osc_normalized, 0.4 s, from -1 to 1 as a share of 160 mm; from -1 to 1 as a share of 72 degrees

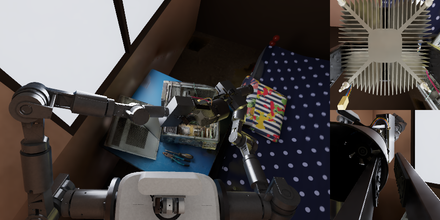R 461 -236 491, -47 78 42, 86 51 1, 15. L 367 -152 541, 17 -90 -41, -19 38 -90, 80. Camera 7 20 1339, 42 -1 -91, 1 -100 2

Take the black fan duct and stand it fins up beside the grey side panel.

[0.000, -0.003, -0.002, 0.000, 0.000, 0.000, 0.72, -0.036, 0.049, 0.037, 0.000, 0.000, 0.000, 0.17]
